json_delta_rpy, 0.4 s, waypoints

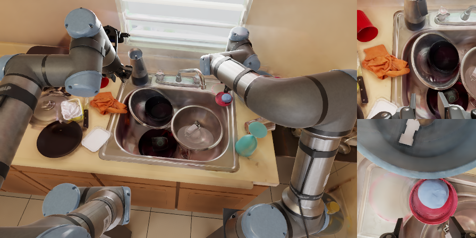R 653 -228 228, 0 -1 -100, -97 -22 0, 61. L 420 213 472, 34 0 -94, 1 -100 1, 31. Camera -125 -44 1070, 55 3 -83, 10 -100 3

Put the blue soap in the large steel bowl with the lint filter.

{"right": {"position": {"x": -16.2, "y": -18.1, "z": -3.7}, "rotation": {"roll": 0.7, "pitch": -0.2, "yaw": 1.5}, "grip": 0.69}, "left": {"position": {"x": 0.0, "y": 0.0, "z": -0.1}}}
